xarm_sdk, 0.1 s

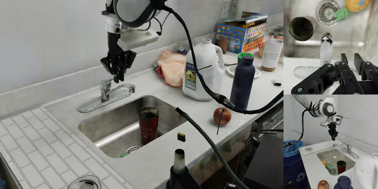R 639 102 184, 9 -2 -100, 21 98 0, 19. Camera 116 714 550, 50 -72 -47, -82 -57 0
arm.set_servo_cartesian([638.8, 102.2, 183.6, 180.0, 5.0, 168.0])
arm.set_gripper_position(185)

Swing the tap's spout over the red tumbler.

arm.set_servo_cartesian([635.6, 101.4, 182.9, 180.1, 4.8, 168.2])
arm.set_gripper_position(188)
